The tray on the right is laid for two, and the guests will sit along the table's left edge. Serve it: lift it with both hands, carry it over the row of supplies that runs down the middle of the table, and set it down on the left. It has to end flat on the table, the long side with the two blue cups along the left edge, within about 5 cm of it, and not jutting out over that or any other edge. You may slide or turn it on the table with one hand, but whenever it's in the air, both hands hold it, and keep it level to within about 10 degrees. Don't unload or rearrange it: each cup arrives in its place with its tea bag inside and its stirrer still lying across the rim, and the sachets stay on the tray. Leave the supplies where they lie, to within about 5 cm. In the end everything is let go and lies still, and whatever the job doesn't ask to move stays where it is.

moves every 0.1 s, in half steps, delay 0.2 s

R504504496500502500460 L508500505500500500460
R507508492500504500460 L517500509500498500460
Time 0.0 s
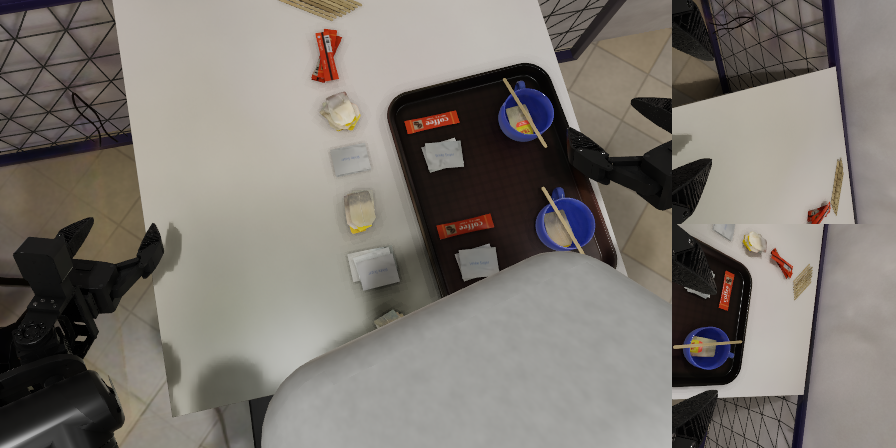C579 R584661319467558575591499541093e589653200 L416698292508559580599501490093e451649166

R515520483498508500460 L538502523500498500460
R522528475498512498460e489488455 L556502534500498500460e482500503
R526530472496516498470e488484449 L567500539500498498471e473500506
R526532468496516500481 L568502533498500500482
R522528470498516502492 L568500535498500498492
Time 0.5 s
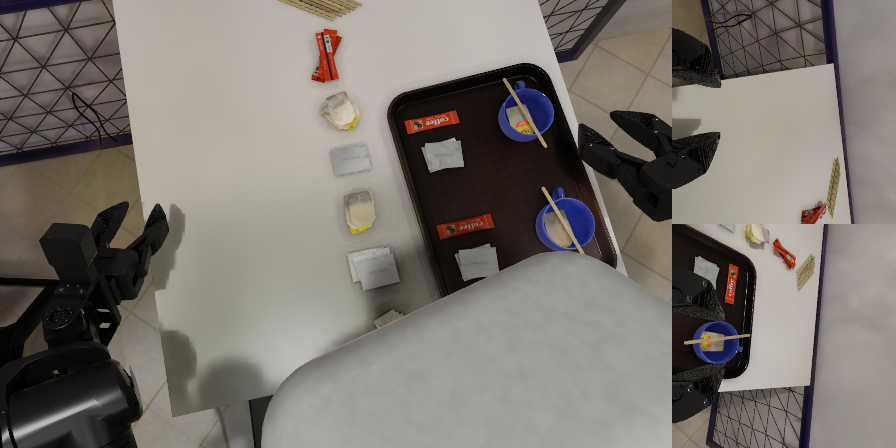C579 R587665316473558577594498534038e586651193 L423698297505559581600501493039e451650168

R522532468496516502500e506470442 L568498537e490510525
R525528466496516502500 L567498539498502498500e480510527
R527528464496518502500 L566500535
R525528464496520504500 L566496537498502500500
R523530462494520504500 L568500535496502500500
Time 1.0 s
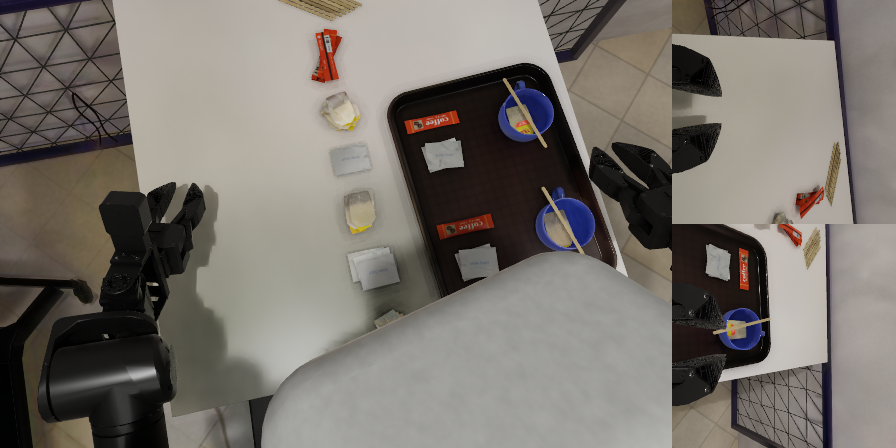C579 R593672309484559579598501519025e585646181 L439699306505561579600500494026e449652174

R525530462494520504500 L570498537e487512543
R523528462496520504500e516454451 L568498537496504498500e481510545
R523530460494522506500e515452453 L562502533494508500500
R521534455492520505500 L564496537496506500500
R521530459494522506500 L566500535496506500500
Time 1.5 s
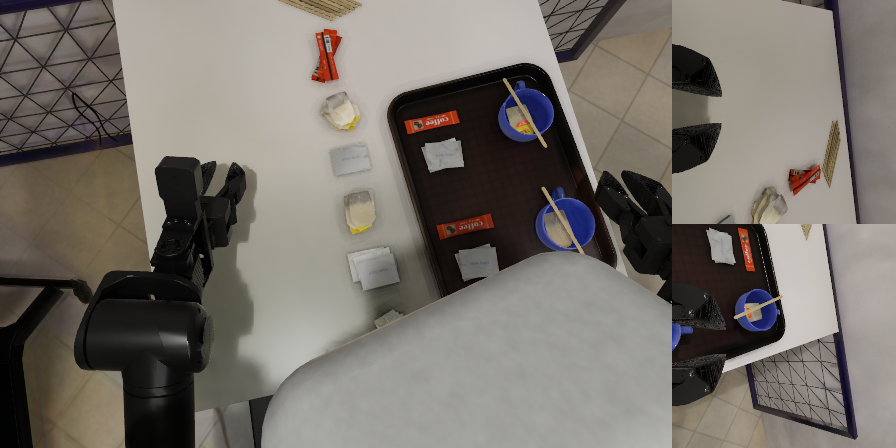C579 R599678301497561579600505500025e587636169 L455699314506564577600500492026e449656184

R519528459493524510500e510458467 L570498535496508498500e500508556
R517528459493522510500e514458469 L566498533494508500500e496506560
R519528459493522508500 L560498532494508502500
R513528459491522507500 L566498535494510500500
R513524461493522510500e507468480 L568498533492510499500
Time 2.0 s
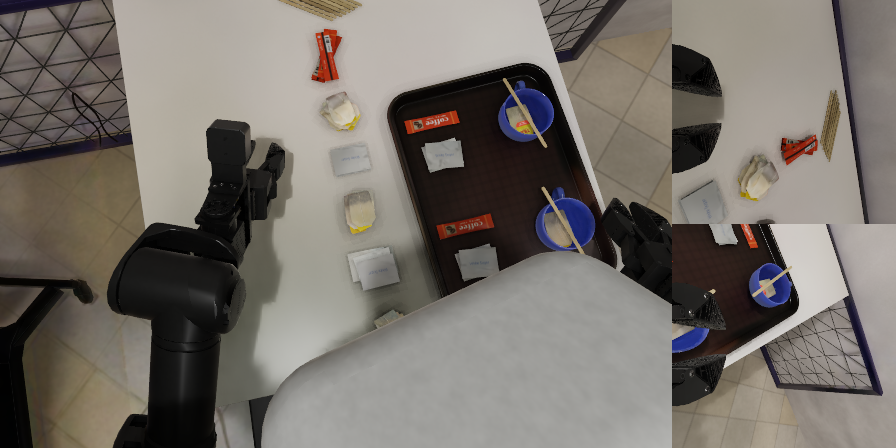C579 R604684292509564576597512479025e589626161 L471699323510568573599499487026e451658198

R513522463493522510500e511466481 L566496533492510499500
R513526459491522509500 L566494533492510499500e499492568
R511522463493522510500 L566496533492512499500e493488572
R513520463493522510500e507474486 L556498534492514501500
R511520463491522509500e511474489 L562498531492514501500
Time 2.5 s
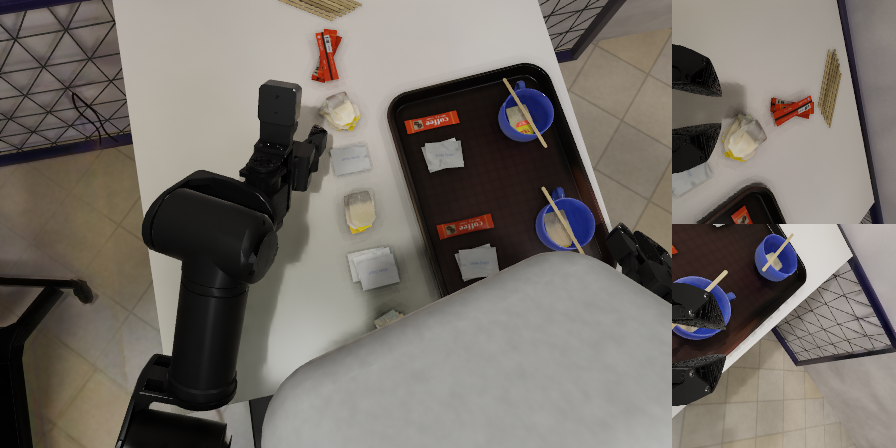C579 R608689283519569570589518459025e588620156 L488699330517573566597497478026e455657215

R511520463491522509500 L568496531492514499500
R509518465493522510500 L568496529490516499500e505472575
R511518465493522510500e507480490 L566496529488516499500e500466578
R509518465493522510500e513480493 L556496534490516501500
R506516466491518509500 L556496528490516501500
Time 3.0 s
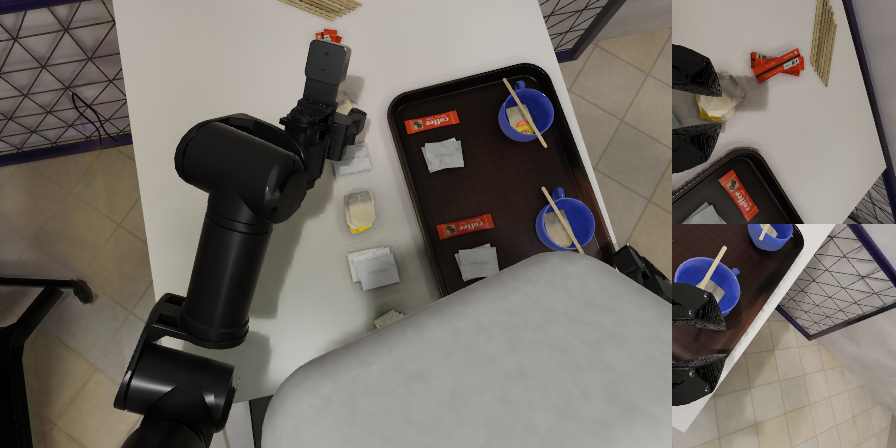C579 R611693274526575561577522440025e588616154 L504699338526578557594494466026e457652232

R502512476494510506500 L539496517494510502500
R507508482496510504500 L531498514496508502500
R505508482496512506500e532478498 L531500512494510502500
R505506484498510504500e546472501 L527498514494510502500
R497510482496506504500 L519498513496506502500
